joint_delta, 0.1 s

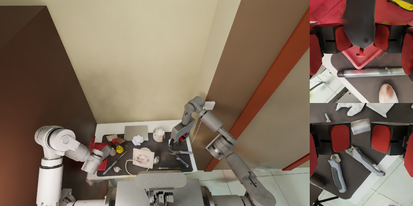R joints -22 96 -144 45 -133 97 4, 514 -192 58, 3 2 -100, 59 -81 0, 3. L joints 142 -94 56 122 90 44 -157, 386 410 42, 28 25 -93, 70 -72 2, 12. Camera -114 32 1259, 66 -3 -75, -3 -100 1

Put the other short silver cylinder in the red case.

R499505496507499501472497 L501502498500501503500531
